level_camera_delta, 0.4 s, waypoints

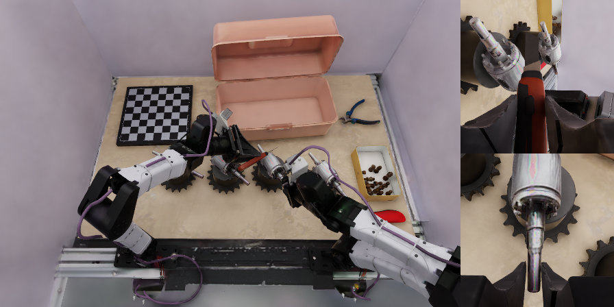R 158 881 341, -38 62 69, 87 -2 50, 16. L 50 810 428, 87 41 28, 44 -90 -4, 31. Camera 977, -2 88 47, 100 3 0

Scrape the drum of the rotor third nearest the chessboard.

R500500500501500499484 L502500498500500500469
